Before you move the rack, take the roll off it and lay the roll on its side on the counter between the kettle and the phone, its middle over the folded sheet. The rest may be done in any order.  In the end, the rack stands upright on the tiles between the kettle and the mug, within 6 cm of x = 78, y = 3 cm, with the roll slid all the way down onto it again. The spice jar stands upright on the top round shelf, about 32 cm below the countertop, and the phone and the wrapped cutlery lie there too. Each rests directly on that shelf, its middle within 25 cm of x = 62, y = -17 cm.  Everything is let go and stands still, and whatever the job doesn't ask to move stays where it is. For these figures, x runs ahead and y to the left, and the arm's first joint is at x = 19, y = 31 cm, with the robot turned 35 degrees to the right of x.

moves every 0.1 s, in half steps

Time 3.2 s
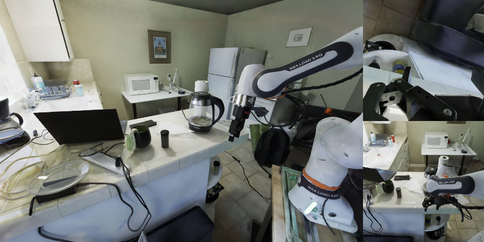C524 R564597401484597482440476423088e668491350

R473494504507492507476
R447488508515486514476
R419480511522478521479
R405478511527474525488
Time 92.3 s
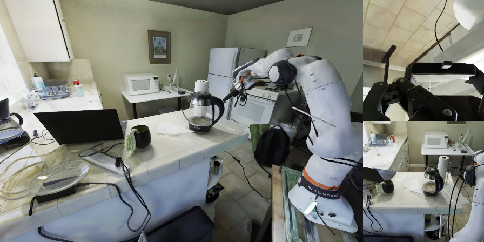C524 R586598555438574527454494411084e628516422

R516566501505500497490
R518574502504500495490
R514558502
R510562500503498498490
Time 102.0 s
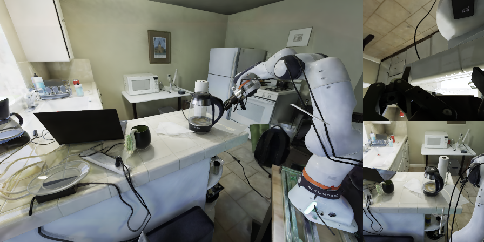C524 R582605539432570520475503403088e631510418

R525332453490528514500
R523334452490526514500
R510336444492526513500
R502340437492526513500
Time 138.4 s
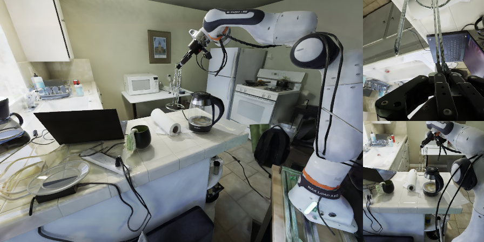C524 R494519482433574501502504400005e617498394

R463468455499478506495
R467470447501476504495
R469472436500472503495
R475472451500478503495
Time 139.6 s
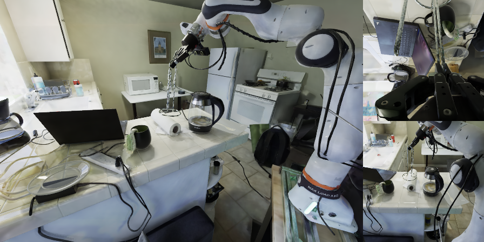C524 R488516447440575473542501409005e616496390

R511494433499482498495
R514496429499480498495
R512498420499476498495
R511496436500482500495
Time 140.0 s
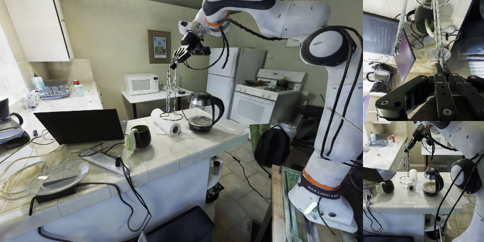C524 R489516435446576465554499416005e618495387

R508498435500480500495
R508500431500478497495
R506504422500474497495
R503502439500480497495
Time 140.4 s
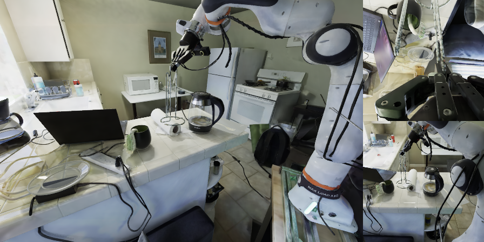C524 R490517422453577458565498424005e618494384

R495506437502478499495
R489512436503474498495
R487516436505472497495
R474536452509474496495
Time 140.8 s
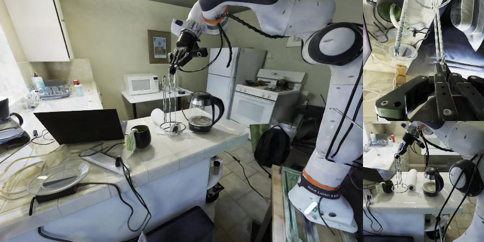C524 R489520409461578451576498435005e617494383

R460558474512476496495
R457564494512480496495
R460576509509486499495
R466580521507494500495
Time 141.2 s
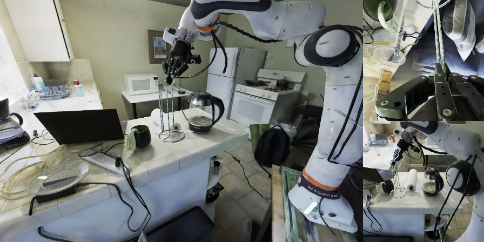C524 R486530403469581450583497445005e613496384

R471568528507500503495
R478564528507502503495
R483556524507504503495
R485548523507506503495
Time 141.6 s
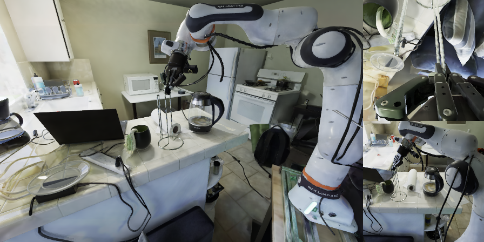C524 R485541404471581449585497447005e612496385

R486542522507506503495
R487526524508506504495
R489520523508506504495
R488514521508506504495
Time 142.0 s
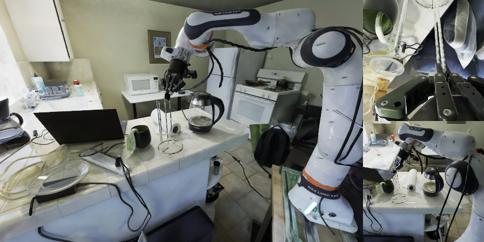C524 R484546404471581449585497447005e612496385

R489514520505506504495
R491514519505506504495
R491512519505506504495
R491512519505506504495
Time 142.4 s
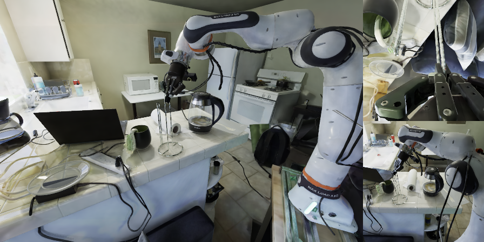C524 R484549404471581449585497447005e612496385

R491506519505506504495
R489500520505506504495
R489498520505508504495
R489498520505508504495
R491498519505506504495
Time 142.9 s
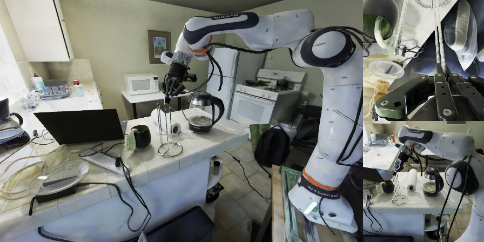C524 R484550404471581450585498447005e612496385

R491498519505506504495
R494498516504506502495
R496498512
R500498507
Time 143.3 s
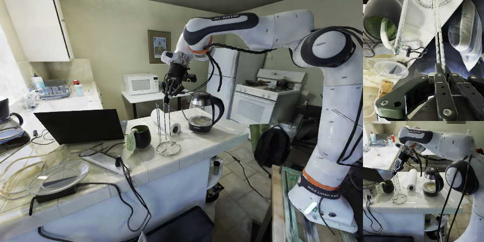C524 R483550406468581451583500445005e612496385

R502498503
hold
hold
hold
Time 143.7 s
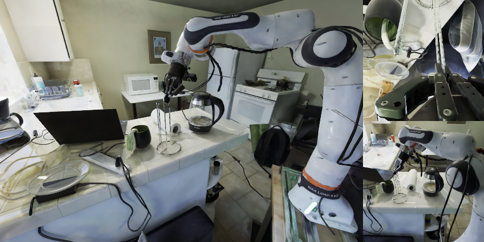C524 R483550407468582452583500445005e612496385

hold
hold
hold
hold
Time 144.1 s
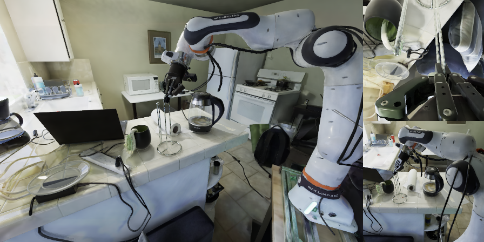C524 R483550407468582452583500444005e612496385

hold
R498500501500500500535
R498498501500500500535
R498500501500500500533
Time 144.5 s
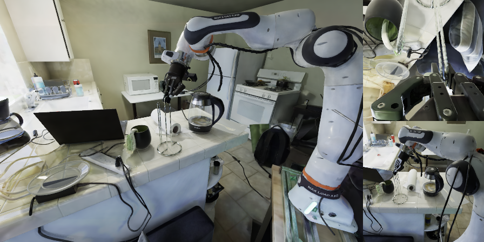C524 R483550407468582452583500444020e612496385

R500502500500498500524
R498504501500498500515
R498506501500498500506
R498506501
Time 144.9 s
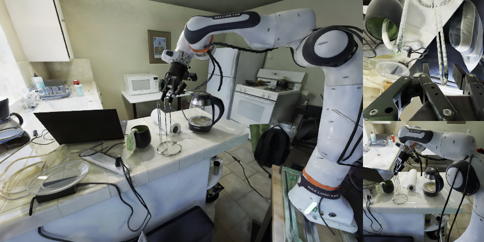C524 R483549407468582453583500444040e613496385

R498506501
R498506501
R498506501
R498504501
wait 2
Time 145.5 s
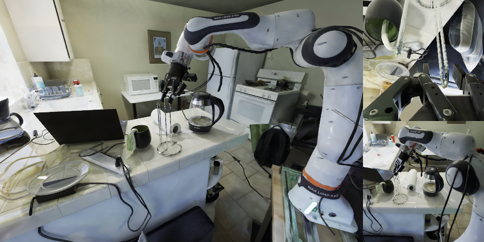C524 R483550407468582452583500444040e612496385

hold
hold
hold
R508476514500500500540
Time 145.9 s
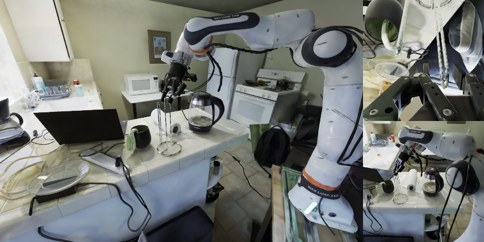C524 R483550407468582452583500445041e612496385

R518454529498500501540
R533446543506494498540
R547448553512486496536
R549468549524478493527
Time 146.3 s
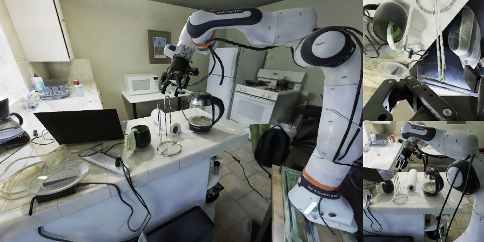C524 R487544413470584456585503448074e613496386

R548488540530470491518
R545504532536466489509
R542510529538464488500
R541512527539464489500
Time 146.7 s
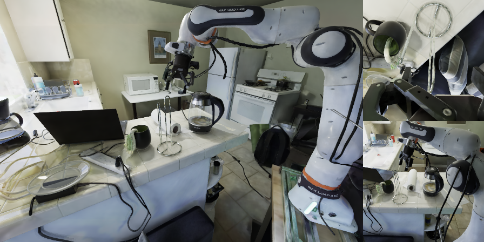C524 R493544420480593469593508463088e613496385

R544510528539464489500
R547508528539466489500
R551506527541466488500
R555510525541466488500
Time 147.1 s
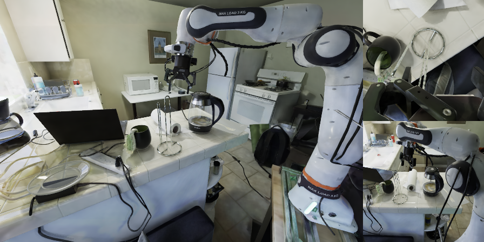C524 R497546426488598487598509483088e613495383

R556512524542466490500
R547522525543466494500
R543530526544466496500
R536544526543464499500
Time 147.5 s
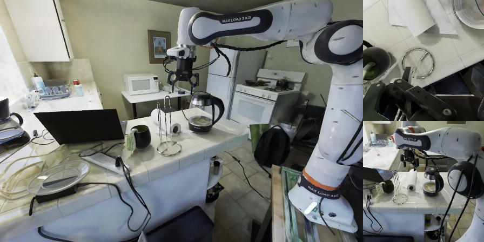C524 R501549431492599506600508503088e616493379

R530556528544464500500
R520568528544464503500
R514578527542464504500
R506584523537464508500
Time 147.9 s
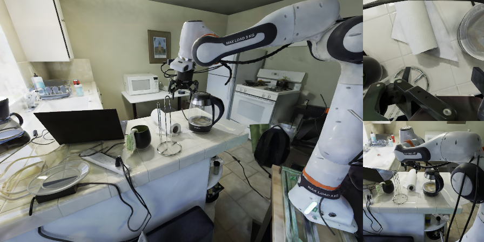C524 R500559437487596526597507524088e620491375

R501588522534466510500
R504570517526474509500
R500570517524476510500
R497564520523478511500
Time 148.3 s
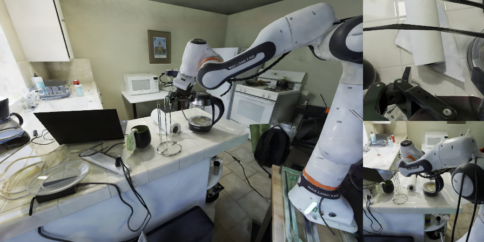C524 R496570440477590537591506541088e621490374

R494562519520480511500
R496554515514486510500
R495548513510490507500
R494542512509494509500
